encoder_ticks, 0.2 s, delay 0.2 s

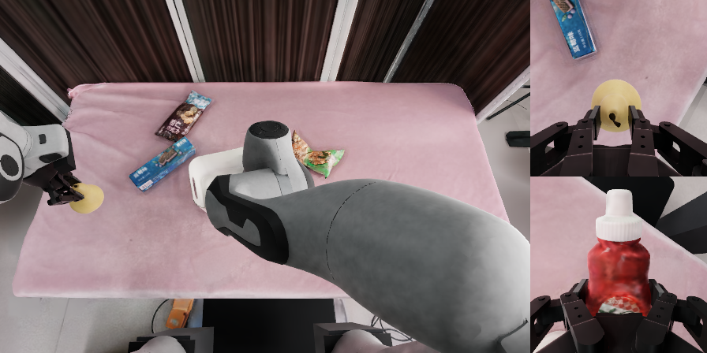R joints 29 -1 2 -146 20 130 123, 309 -6 121, -33 11 -94, -43 87 26, 65. L joints 13 -17 9 -145 3 128 44, 398 413 235, 0 0 -100, -93 -36 0, 30. Camera 136 -40 864, 40 1 -92, -3 -100 -3
2381,2036,2069,387,2280,3525,3445,65,2196,1853,2151,403,2088,3501,2545,30

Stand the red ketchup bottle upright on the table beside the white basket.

2292,2025,1984,376,2439,3358,3616,25,2183,1853,2135,403,2081,3500,2520,0
